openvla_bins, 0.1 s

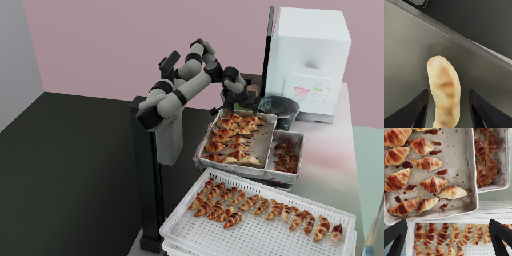R 206 -63 1533, 23 64 73, 91 13 -40, 89. L 212 -33 2347, 0 83 56, -22 -55 81, 44. Base. Camera 1318, 0 -83 -56

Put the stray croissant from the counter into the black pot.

128 128 128 128 128 128 252 128 130 130 128 128 128 124 128 128 128
